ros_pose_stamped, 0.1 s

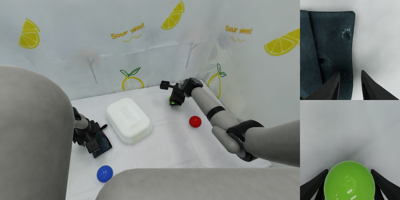R 641 -72 25, 28 27 -92, 93 -32 18, 59. L 384 336 22, -8 11 -99, -61 78 14, 29. Base. Camera 61 59 626, 69 0 -72, 0 -100 0
right_pose: {position: {x: 0.6413, y: -0.0722, z: 0.0245}, orientation: {x: -0.787, y: -0.584, z: -0.196, w: 0.028}}
right_gripper: {position: 0.0591}
left_pose: {position: {x: 0.3838, y: 0.3362, z: 0.0218}, orientation: {x: 0.324, y: -0.944, z: -0.067, w: 0.019}}
left_gripper: {position: 0.0292}
base: {forward: 0.0000, left: 0.0000, turn_left: 0.000}

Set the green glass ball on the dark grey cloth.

right_gripper: {position: 0.0182}
left_pose: {position: {x: 0.3760, y: 0.3356, z: 0.0330}, orientation: {x: 0.317, y: -0.945, z: -0.070, w: 0.027}}
left_gripper: {position: 0.0301}
